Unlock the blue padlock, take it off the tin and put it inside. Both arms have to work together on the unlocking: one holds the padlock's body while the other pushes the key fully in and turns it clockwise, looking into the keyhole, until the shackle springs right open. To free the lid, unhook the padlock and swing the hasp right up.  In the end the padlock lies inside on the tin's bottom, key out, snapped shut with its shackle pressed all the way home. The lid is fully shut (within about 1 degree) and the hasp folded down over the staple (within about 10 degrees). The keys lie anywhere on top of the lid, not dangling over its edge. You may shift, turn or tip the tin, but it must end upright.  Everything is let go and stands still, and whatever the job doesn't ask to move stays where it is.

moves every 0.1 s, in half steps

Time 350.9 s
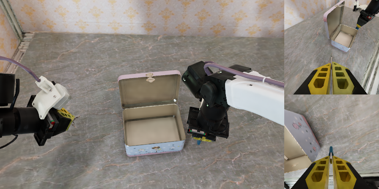C551 R540658338497600509598505478004 L457634339563562546559499419000

R494434495537464491497
R484454494536462487497
R472474496535462483497
R451496502532466482497
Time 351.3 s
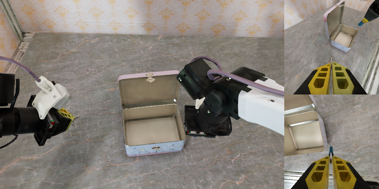C551 R535647336495596526600505498004 L457634339563562546559499419000

R435504512533470486497
R433520527528480489497
R435538534520490492497
R451560544510498486497
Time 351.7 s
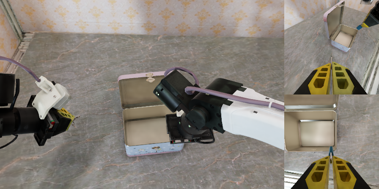C551 R525650335497594533599500511004 L457634339563562546559499419000

R460566548506502486497
R470544547508502491497
R479548540502502487497
R478536538502502487497
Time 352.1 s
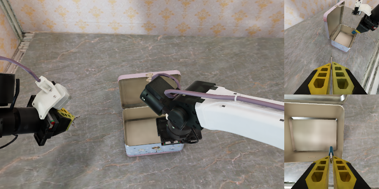C551 R522657339503595531599494511004 L457634339563562546559499419000

R477534540502502485497
R488532529500502485497
R494532521499502484497
R498530515497502482497
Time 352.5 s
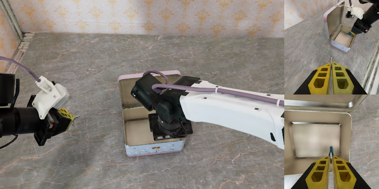C551 R518659343506595530599490510004 L457634339563562546559499419000

R498532515496502480497
R500534513494502481497
R503534510494502479497
R502534508494502479497
